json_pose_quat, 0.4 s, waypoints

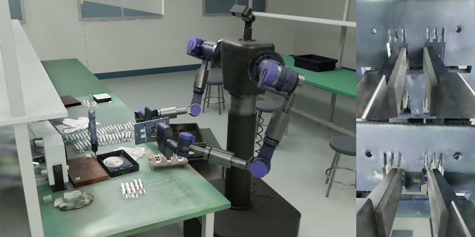R 394 -79 178, -16 99 0, 0 0 -100, 21. L 445 -42 177, 14 -99 -2, 2 -1 100, 14. Camera 936 1678 903, -32 -88 -34, -94 34 0
{"right": {"position": [0.394, -0.079, 0.178], "rotation": [0.704, -0.705, -0.057, 0.055], "gripper": 0.021}, "left": {"position": [0.445, -0.042, 0.177], "rotation": [0.700, 0.710, 0.056, 0.044], "gripper": 0.014}}

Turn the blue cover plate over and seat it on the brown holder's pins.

{"right": {"position": [0.394, -0.081, 0.178], "rotation": [0.704, -0.705, -0.056, 0.057], "gripper": 0.029}, "left": {"position": [0.446, -0.042, 0.177], "rotation": [0.700, 0.711, 0.054, 0.046], "gripper": 0.000}}
